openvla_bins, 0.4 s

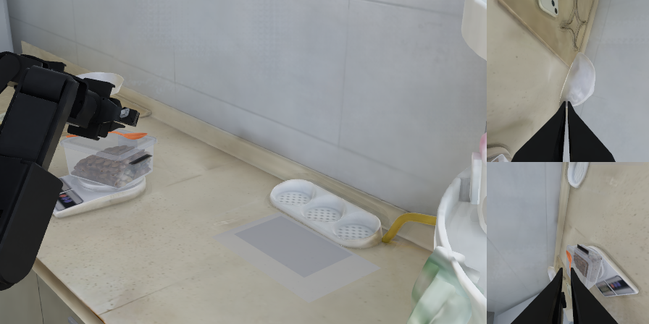R -228 -76 1237, 44 20 88, -27 96 -8, 12. L -411 -161 1567, 26 14 96, 15 -98 10, 3. Camera 621, 0 -92 -39

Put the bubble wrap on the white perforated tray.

166 143 101 129 152 136 36 158 119 102 131 158 140 0
